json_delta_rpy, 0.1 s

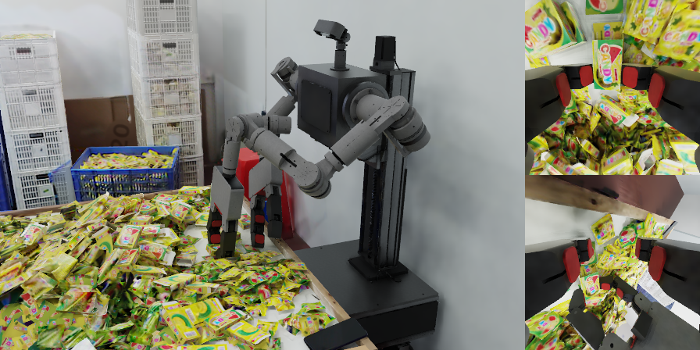R 335 153 58, 23 66 -71, -20 75 63, 106. L 493 134 24, 11 -10 -99, 2 99 -10, 25. Camera 903 1675 883, -32 -88 -34, -94 34 0

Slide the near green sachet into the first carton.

{"right": {"position": {"x": -1.9, "y": 1.1, "z": 0.0}, "rotation": {"roll": 0.1, "pitch": 0.0, "yaw": 0.1}}, "left": {"position": {"x": -4.0, "y": -0.1, "z": 0.7}, "grip": 0.14}}
